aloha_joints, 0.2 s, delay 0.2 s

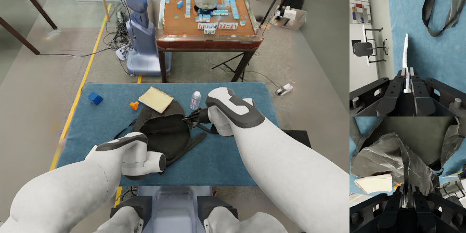R joints 48 4 -43 -138 71 128 32, 500 -71 203, 13 73 -67, -85 43 30, 10. L joints 16 4 -37 -161 69 113 -119, 308 323 109, 10 86 -50, -6 -49 -87, 6. Camera 225 -18 890, 39 1 -92, 0 -100 -1
[0.284, 0.068, -0.644, -2.816, 1.209, 1.972, -2.076, 0.07, 0.838, 0.064, -0.744, -2.401, 1.242, 2.241, 0.555, 0.12]

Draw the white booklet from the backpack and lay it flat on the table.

[0.219, 0.417, -0.605, -2.683, 1.320, 1.794, -2.299, 0.00, 0.838, 0.064, -0.744, -2.401, 1.242, 2.241, 0.555, 0.01]
